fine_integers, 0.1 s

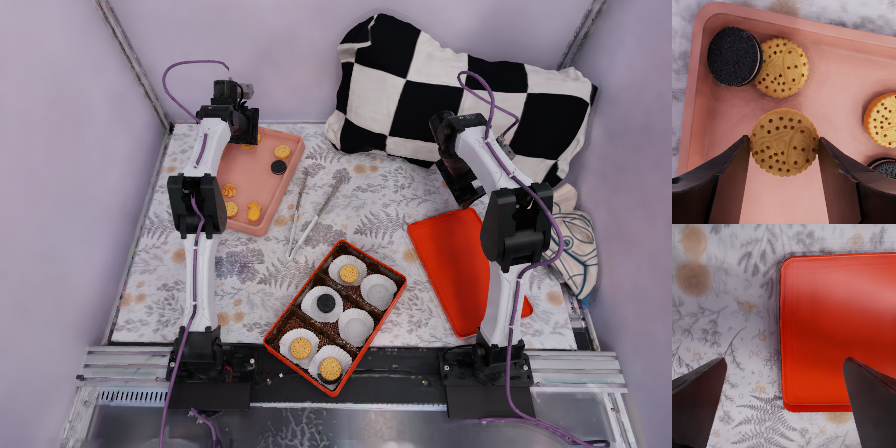R 413 -281 122, 14 -48 -87, -95 -30 1, 89. L 627 294 77, 63 -7 -78, -11 -99 0, 48. Camera -180 6 971, 50 2 -86, 1 -100 -2
41341,-28114,12238,22378,-16278,5818,8920,62746,29427,7695,29224,-1526,10350,4795

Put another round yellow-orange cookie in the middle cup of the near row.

41332,-28137,12251,22375,-16272,5822,8920,59198,27460,12021,28703,-3599,10133,3506
